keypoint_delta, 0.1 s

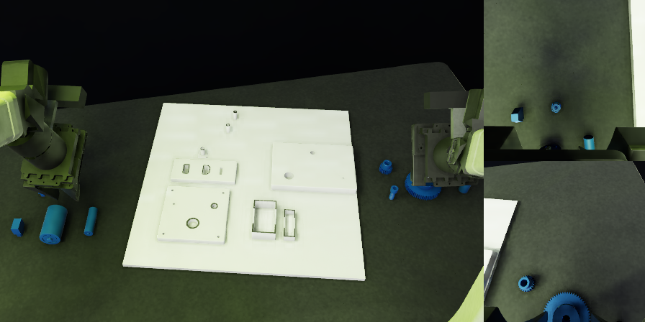R 326 687 567, -2 71 71, 100 0 3, 52. L -295 667 513, 5 92 38, 100 -2 -10, 32. Camera 717, 0 75 66, 100 0 0

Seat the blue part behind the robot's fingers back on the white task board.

R498503498505500500496501499 L491500498502483531511481535
